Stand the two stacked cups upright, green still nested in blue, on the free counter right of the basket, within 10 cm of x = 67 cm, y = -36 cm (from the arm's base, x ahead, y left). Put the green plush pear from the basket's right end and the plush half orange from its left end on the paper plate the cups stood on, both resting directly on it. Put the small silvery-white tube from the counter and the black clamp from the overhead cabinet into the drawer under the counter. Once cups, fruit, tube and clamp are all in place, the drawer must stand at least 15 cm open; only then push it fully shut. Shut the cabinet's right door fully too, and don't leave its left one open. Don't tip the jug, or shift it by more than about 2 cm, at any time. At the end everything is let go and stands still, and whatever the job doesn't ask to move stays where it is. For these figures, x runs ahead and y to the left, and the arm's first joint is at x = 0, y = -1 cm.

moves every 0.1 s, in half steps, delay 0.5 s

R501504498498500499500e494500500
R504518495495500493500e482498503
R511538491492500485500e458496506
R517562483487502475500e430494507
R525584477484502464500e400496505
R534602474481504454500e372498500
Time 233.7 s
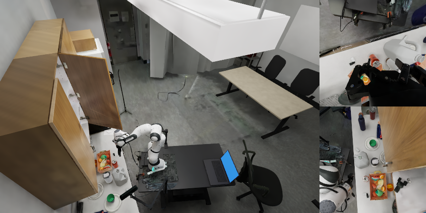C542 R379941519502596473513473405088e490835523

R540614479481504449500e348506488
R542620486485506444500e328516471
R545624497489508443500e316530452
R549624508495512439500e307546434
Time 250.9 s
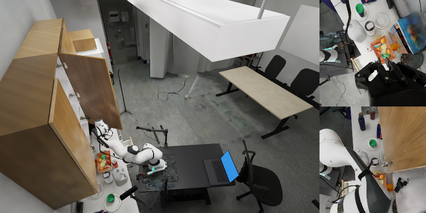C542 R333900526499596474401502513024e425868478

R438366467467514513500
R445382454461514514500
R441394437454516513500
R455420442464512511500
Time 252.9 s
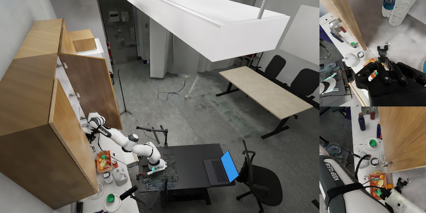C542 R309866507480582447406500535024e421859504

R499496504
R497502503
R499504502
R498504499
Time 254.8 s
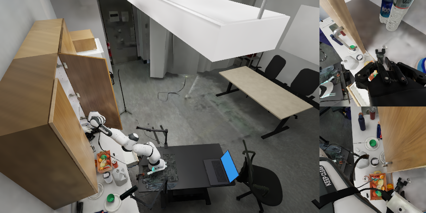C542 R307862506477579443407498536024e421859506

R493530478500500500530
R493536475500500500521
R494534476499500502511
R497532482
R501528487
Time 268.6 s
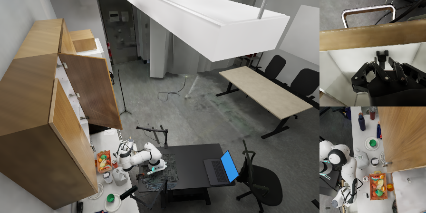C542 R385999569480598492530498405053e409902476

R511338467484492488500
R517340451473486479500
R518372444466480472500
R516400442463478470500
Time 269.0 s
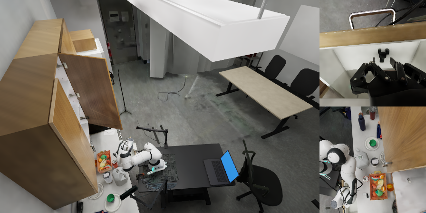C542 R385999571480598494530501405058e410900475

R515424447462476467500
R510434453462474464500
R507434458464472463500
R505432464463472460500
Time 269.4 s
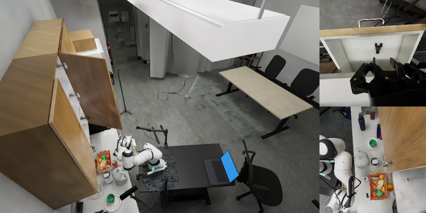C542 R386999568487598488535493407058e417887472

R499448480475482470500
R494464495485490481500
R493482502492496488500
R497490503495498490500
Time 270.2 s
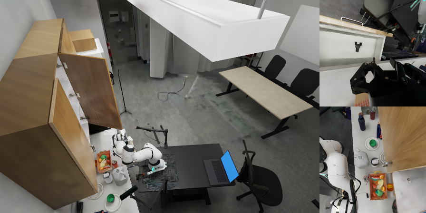C542 R390984555517590459548456424058e417876480

hold
hold
hold
hold
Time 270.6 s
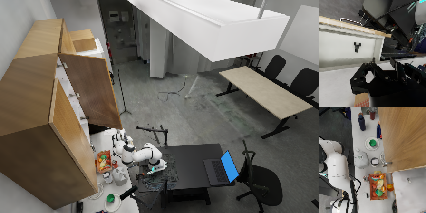C542 R390983555520589458547454425058e416876481

hold
hold
hold
hold
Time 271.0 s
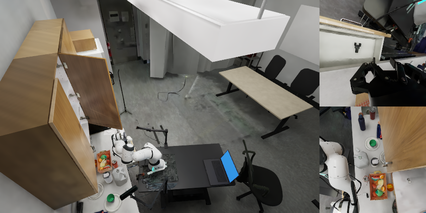C542 R390983556521588458546453425058e416876483

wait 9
R505502494498500499500e503496500
R516510482494502495500e504486511
R530518463486506488500e506470529
R544524440477508480500e512450550
R552522420470510474500e519428575
R552512402466508472500e530408599
R545494388463504473500e546390618
R535470376465498477500e569378630
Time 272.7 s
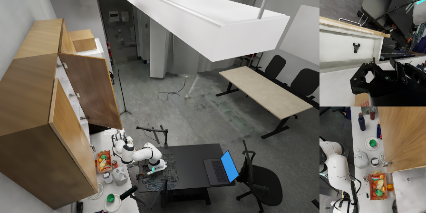C542 R391984554523587456545451425058e416875483

R523442374468492482500e594370636
R511416379477486490500e621368635
R503394394486480498500e647372629
R496378414498474509500e669382620
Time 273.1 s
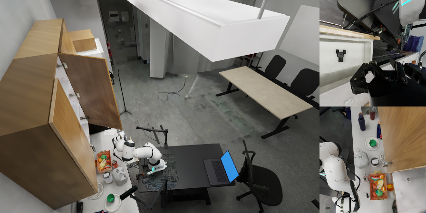C542 R401988541536575445534435432058e418869490

R492370440510472519500e689396603
R488366465525474530500e704412581
R489368488535478536500e711432557
R491374508545482540500e709452535
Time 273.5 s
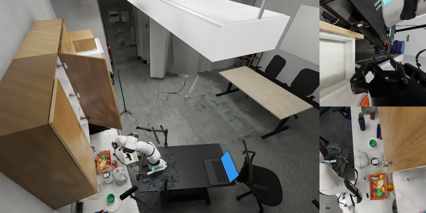C542 R406982522551560439529421446058e428854505

R491384522551488542500e699470513
R495398530552492543500e681486497
R497414534549496541500e658498484
R501432535545500534500e630506476
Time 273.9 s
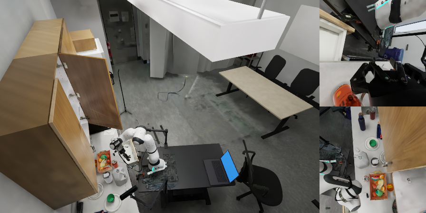C542 R402964512556567452544426448058e451840518

R505452531536502526500e596510475
R507478522524504515500e560508481
R508500515513504506500e526504486
R508516509
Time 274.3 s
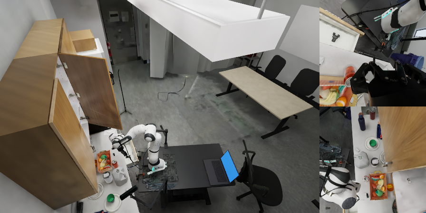C542 R398943515542588477563454438058e478835521

R505524507
R503526505
R503524505
R502522504
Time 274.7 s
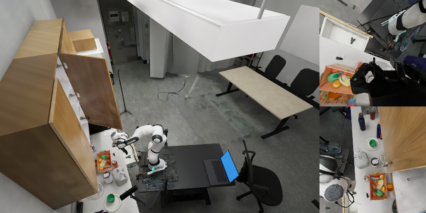C542 R397932519527596494569477431058e495836519

R499516502
R497508500
R497502497
R497498497
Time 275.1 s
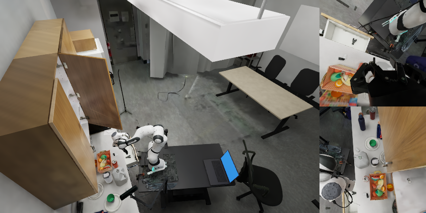C542 R398932519525597496568479430058e497836518

R497494497
R496492499
R497494497
R497494497
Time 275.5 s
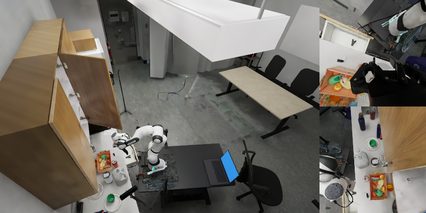C542 R399935520528596496567478429058e495836518

R500496497
hold
hold
hold
hold
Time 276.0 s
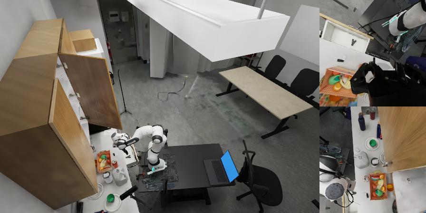C542 R398935520527596496568478430058e495836518

hold
R509488505497500503460
R515476510498502506460
R533438526496506520460
R551404542494510532460
R563374555491512543466
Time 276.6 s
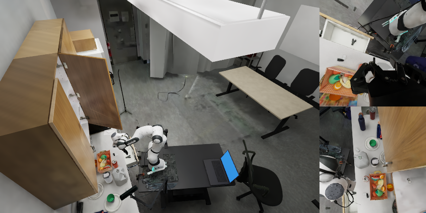C542 R398935520527596496568478430058e495836517

R575362563490512550476
R574364568489512552486
R570370569488512550500
R552378577487510548500
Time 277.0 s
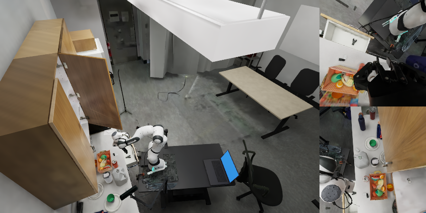C542 R398931522524597494568479429029e499837517

R536382583486510543500
R516384588484508539500
R500388591482506535500
R486390589481506531500
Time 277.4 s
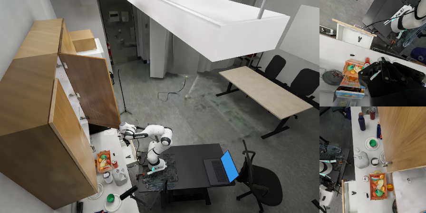C542 R405909532501599488566490425000e521846516

R476392588478504528500
R465394589478504526500
R455394591478502526500
R443394591477502523500
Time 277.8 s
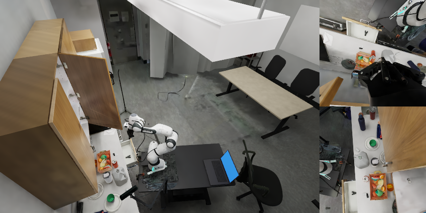C542 R410890544476595482562501422000e534855515

R438394592477500523500
R429394590476500524500
R426392587476500524500
R417392582477502523500
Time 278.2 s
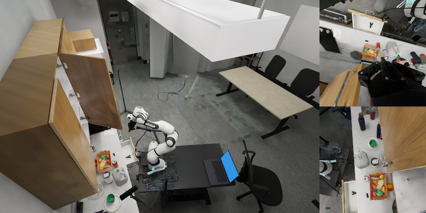C542 R409873557458587474559504419000e534855518

R411392577480502523500
R399394555479502524500
R389394538477504523500
R402430496484502515500
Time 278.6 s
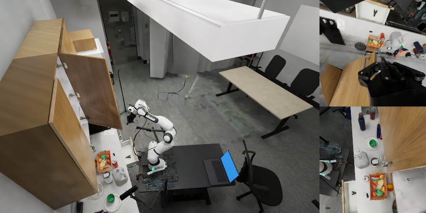C542 R402856570445576466557504418000e527851527

R422464461492504506500
R442490433496506499500
R454502419497508497500
R464510423494508498500
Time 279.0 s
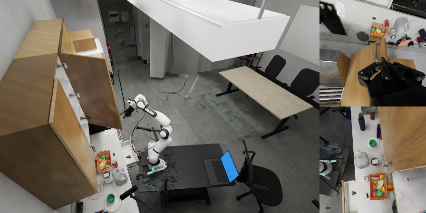C542 R392839579435563458556502417000e518847535

R468518421494510498500
R467520413493510499500
R469520417493510499500
R466520417493510499500
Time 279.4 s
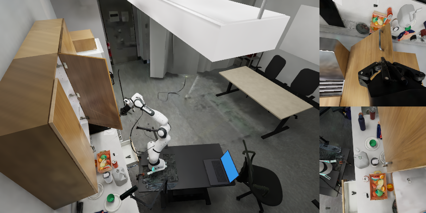C542 R382830573432558455556503417000e513845537

R464520417493510499500
R464520426494510500500
R460520425496510499500
R455520423496510499500
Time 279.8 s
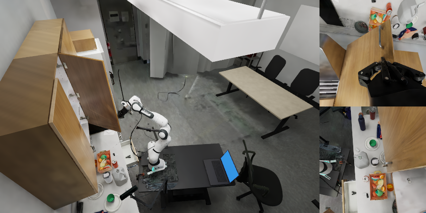C542 R377830561431558457554503416000e514844533

R457518430494510498500
R452518431494510498500
R445516433496510499500
R442516441496510499500
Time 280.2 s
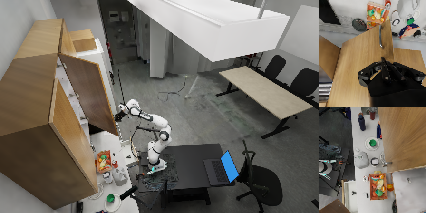C542 R371830548430558459552502415000e516844530

R437516439496510499500
R431516439496512499500
R434516445496512499500
R430516444496510499500
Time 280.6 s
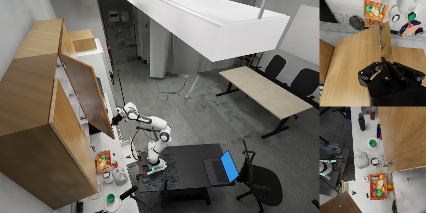C542 R365830536429558460550502414000e515844527

R424514444497510497500
R429512451496510499500
R422508450496510499500
R417502449496510499500
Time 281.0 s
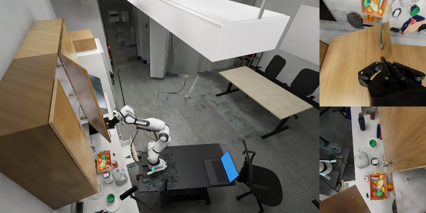C542 R357830526427557462548502412000e512842525

R419498453496510499500
R413498453496510499500
R409498455497510500500
R412496457497508500500
